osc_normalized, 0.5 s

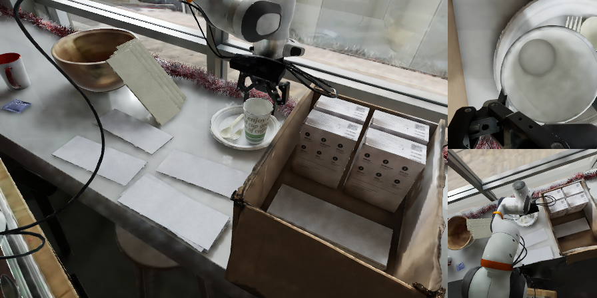R 720 -90 93, -7 -2 -100, -27 96 0, 87. Camera 134 -542 603, 52 53 -68, 73 -69 2

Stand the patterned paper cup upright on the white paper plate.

[-0.008, -0.003, 0.174, 0.000, 0.000, -0.006, -0.99]
